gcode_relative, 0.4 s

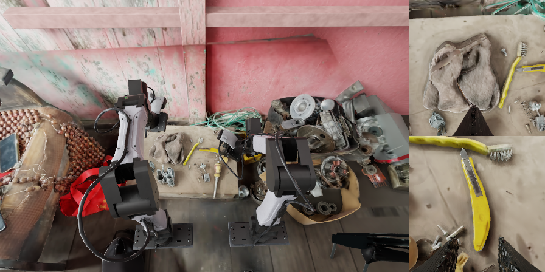R 339 -67 51, 30 60 -74, 92 -40 4, 34. L 362 183 204, 36 -20 -91, -19 -97 14, 0. Camera -103 36 872, 53 -2 -85, -3 -100 1

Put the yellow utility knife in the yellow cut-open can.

T1 G91 G1 X9.1 Y23.5 Z-29.6 A0.1 B3.5 C3.9 S31.0
